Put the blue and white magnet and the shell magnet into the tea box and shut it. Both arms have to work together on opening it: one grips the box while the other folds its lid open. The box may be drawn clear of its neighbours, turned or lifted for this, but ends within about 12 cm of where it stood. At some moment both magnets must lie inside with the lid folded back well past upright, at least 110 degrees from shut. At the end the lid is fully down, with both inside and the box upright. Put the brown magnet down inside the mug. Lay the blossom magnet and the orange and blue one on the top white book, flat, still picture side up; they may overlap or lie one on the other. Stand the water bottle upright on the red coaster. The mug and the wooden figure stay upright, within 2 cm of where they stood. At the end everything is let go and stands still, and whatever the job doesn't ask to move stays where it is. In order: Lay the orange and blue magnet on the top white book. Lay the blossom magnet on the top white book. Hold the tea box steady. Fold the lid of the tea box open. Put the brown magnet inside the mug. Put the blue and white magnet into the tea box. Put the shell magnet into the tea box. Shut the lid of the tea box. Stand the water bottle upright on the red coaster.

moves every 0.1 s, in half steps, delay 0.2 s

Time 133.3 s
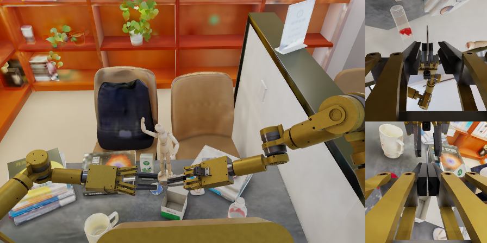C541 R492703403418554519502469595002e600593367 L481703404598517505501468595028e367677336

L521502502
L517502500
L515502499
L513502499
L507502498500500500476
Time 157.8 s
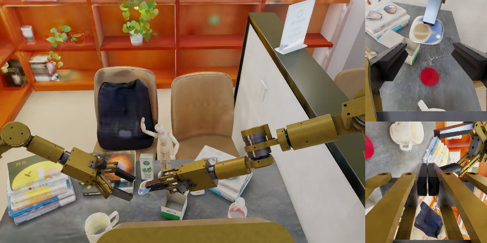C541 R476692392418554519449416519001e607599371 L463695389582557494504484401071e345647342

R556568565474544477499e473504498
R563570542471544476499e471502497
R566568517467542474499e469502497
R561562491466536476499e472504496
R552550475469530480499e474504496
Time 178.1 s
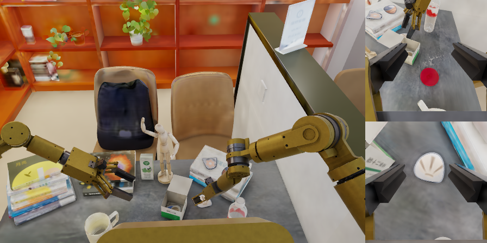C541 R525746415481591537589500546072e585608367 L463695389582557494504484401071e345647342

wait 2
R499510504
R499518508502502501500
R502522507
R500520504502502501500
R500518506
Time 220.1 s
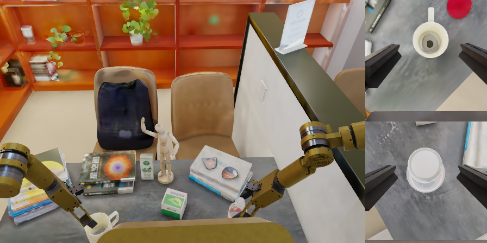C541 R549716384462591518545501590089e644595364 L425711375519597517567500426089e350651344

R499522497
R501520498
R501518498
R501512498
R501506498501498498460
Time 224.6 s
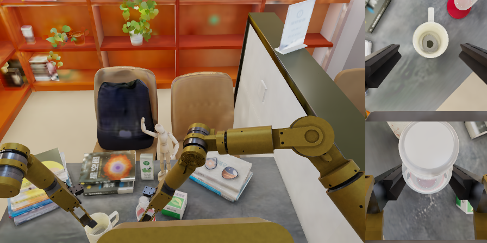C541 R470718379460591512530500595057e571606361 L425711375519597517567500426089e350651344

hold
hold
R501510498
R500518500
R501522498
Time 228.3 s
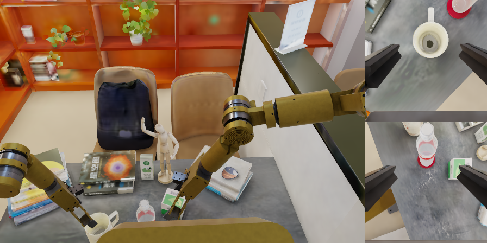C541 R494690372460591512530501595090e595579360 L425711375519597517567500426089e350651344

hold
hold
hold
hold
hold
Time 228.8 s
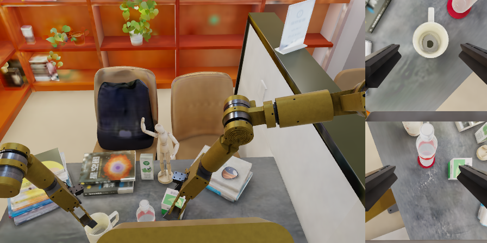C541 R494690372460591512530501595090e595579360 L425711375519597517567500426089e350651344

hold
hold
hold
hold
hold
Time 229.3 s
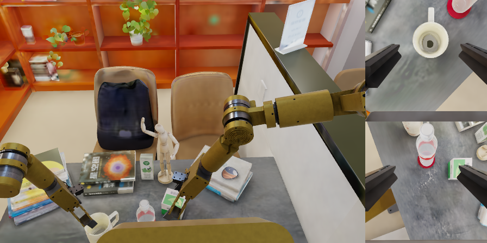C541 R494690372460591512530501595090e595579360 L425711375519597517567500426089e350651344

done
